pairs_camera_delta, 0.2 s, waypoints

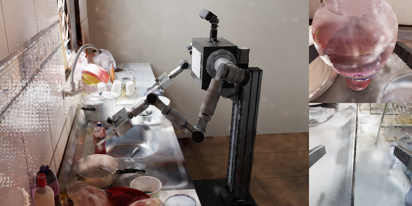R -35 -76 2359, -80 59 11, -13 -34 93, 92. L -257 164 1574, -80 60 5, -19 -34 92, 90. Camera 828, 0 -94 -34

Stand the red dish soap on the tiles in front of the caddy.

R: position x=+0 y=+0 z=+0 rotation rx=-0.1 ry=+0.0 rz=+0.0 | L: position x=+0 y=+0 z=+0 rotation rx=-0.6 ry=+0.3 rz=+0.4 grip=-40
